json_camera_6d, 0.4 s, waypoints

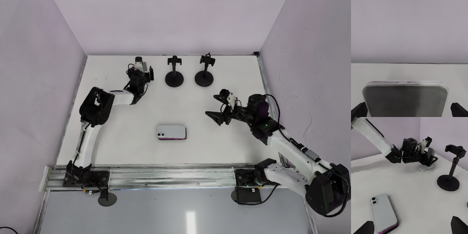R 157 -48 818, -84 -29 45, 48 -77 41, 86. L -193 -284 1120, -1 -78 62, 100 0 1, 95. Camera 948, -1 -45 -89
{"right": {"position": [0.157, -0.048, 0.818], "rotation": [-0.233, -0.568, -0.789, 0.484, -0.772, 0.413], "gripper": 0.086}, "left": {"position": [-0.193, -0.284, 1.120], "rotation": [0.012, -0.624, -0.781, 1.000, 0.000, 0.015], "gripper": 0.095}}

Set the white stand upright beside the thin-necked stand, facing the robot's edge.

{"right": {"position": [0.157, -0.048, 0.818], "rotation": [-0.232, -0.567, -0.790, 0.483, -0.772, 0.413], "gripper": 0.086}, "left": {"position": [-0.189, -0.241, 1.101], "rotation": [0.016, -0.640, -0.768, 1.000, 0.003, 0.019], "gripper": 0.095}}
